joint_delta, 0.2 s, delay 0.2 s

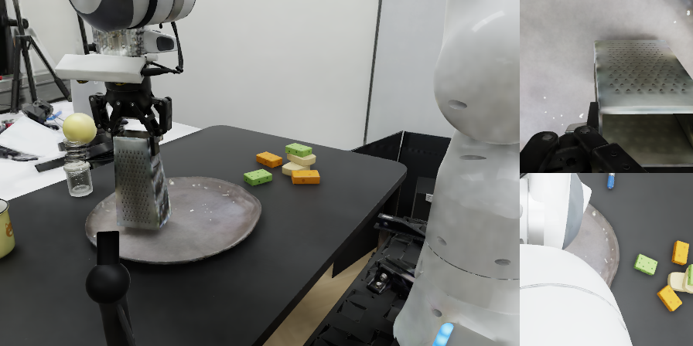R joints -5 13 5 -125 -3 139 69, 564 -5 170, 2 -1 -100, 92 40 1, 69. Camera -17 438 427, 52 -75 -40, -82 -57 1

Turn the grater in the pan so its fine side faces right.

R452493529491501499158460
